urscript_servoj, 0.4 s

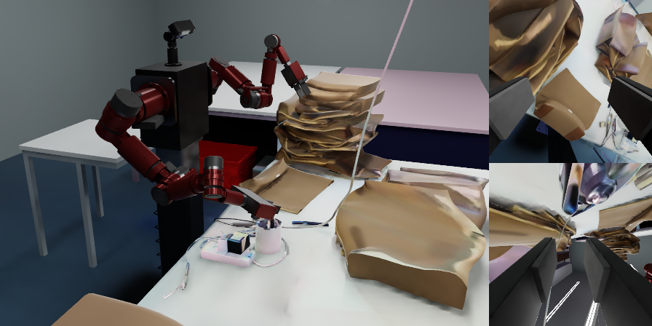R joints 144 -87 107 64 49 -92 -55, 539 -356 184, 44 78 -44, -84 53 10, 27. L joints -151 -114 94 -114 30 141 -27, 463 400 419, 55 -1 -84, 49 -81 33, 78. Camera 936 -1742 866, -32 88 -34, 94 34 0
servoj([2.5052, -1.5240, 1.8624, 1.1254, 0.8496, -1.6140, -0.9638]) # right
rq_move(166) # right
servoj([-2.6404, -1.9938, 1.6387, -1.9899, 0.5301, 2.4652, -0.4719]) # left
rq_move(1) # left

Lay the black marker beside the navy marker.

servoj([2.5056, -1.5209, 1.9068, 1.1051, 0.8598, -1.6284, -1.0244]) # right
rq_move(168) # right
